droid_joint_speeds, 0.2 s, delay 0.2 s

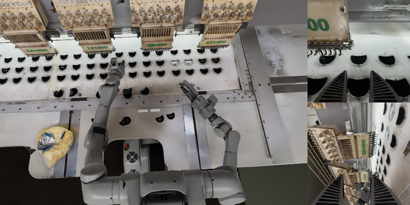R joints -88 -14 21 -96 107 -54 8, 534 -184 149, 82 58 4, 0 8 -100, 65. L joints 40 17 22 -68 -34 36 15, 803 226 19, 82 -1 -57, 0 -100 1, 56. Camera 32 26 1214, 35 -2 -94, -6 -100 0

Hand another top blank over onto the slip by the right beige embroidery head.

[0.00, 0.00, 0.00, 0.00, 0.00, 0.00, 0.00, 0.45, 0.07, 0.05, -0.07, -0.28, -0.05, 0.18, 0.08, 0.48]
